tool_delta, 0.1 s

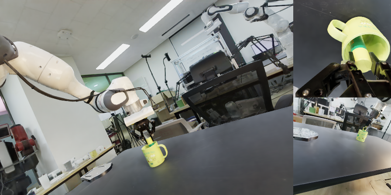R -65 163 735, -2 98 21, -100 -1 -6, 30. Camera 281, 3 -5 100, 90 44 0

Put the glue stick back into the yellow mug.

R498498504501497500470
